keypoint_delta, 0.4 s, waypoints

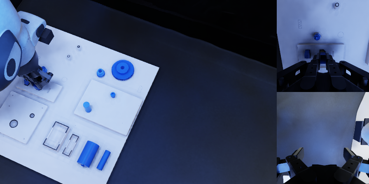R 269 489 39, -1 100 -3, -33 -3 -94, 85. L -263 738 343, 0 100 -1, 92 0 -40, 12. Camera 787, 0 92 39, 100 0 0

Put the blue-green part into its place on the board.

L500503504490501505512501495
